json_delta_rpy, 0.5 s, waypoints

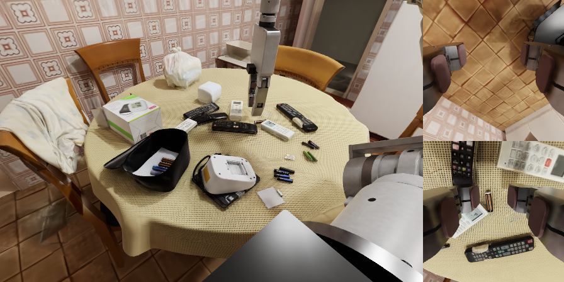R 484 -585 61, 0 0 -100, 80 -60 0, 57. L 439 433 -68, -8 -3 -100, -67 -74 7, 102. Base. Head -38 39. Camera 44 -36 451, 62 -48 -63, -61 -79 0

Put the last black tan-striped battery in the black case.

{"right": {"position": {"x": -6.6, "y": 0.5, "z": -15.4}, "rotation": {"roll": 0.0, "pitch": 0.1, "yaw": -0.9}, "grip": 0.35}, "left": {"rotation": {"roll": 0.0, "pitch": -0.1, "yaw": 0.1}}, "head": {"pan": 0.1, "tilt": 0.0}}
